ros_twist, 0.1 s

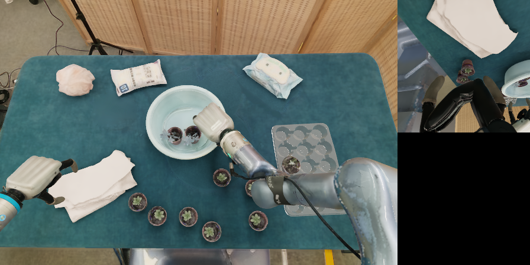R 502 -64 123, -3 13 -99, 79 61 6, 69, tips -22 86 128, -36 142 144, -29 81 87, -42 78 75, -55 82 61. L 359 327 177, -18 -49 -85, 94 -33 0, 67, tips 33 81 127, 49 138 137, 46 76 89, 53 76 66, 69 76 56. Camera 209 -26 859, 37 0 -93, -6 -100 -2

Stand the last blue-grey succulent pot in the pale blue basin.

right_twist: {linear: {x: -0.042, y: -0.084, z: 0.013}, angular: {x: -0.14, y: -0.21, z: 0.67}}
right_gripper: {position: 0.076}
right_thumb: {thumb_x: 0.000, thumb_y: 0.000, thumb_z: 0.000}
right_index: {index_x: 0.000, index_y: 0.000, index_z: 0.000}
right_middle: {middle_x: 0.000, middle_y: 0.000, middle_z: 0.000}
right_ring: {ring_x: 0.000, ring_y: 0.000, ring_z: 0.000}
right_little: {little_x: 0.000, little_y: 0.000, little_z: 0.000}
left_twist: {linear: {x: 0.000, y: 0.000, z: 0.000}, angular: {x: 0.00, y: 0.00, z: 0.00}}
left_gripper: {position: 0.074}
left_thumb: {thumb_x: 0.000, thumb_y: 0.000, thumb_z: 0.000}
left_index: {index_x: 0.000, index_y: 0.000, index_z: 0.000}
left_middle: {middle_x: 0.000, middle_y: 0.000, middle_z: 0.000}
left_ring: {ring_x: 0.000, ring_y: 0.000, ring_z: 0.000}
left_little: {little_x: 0.000, little_y: 0.000, little_z: 0.000}
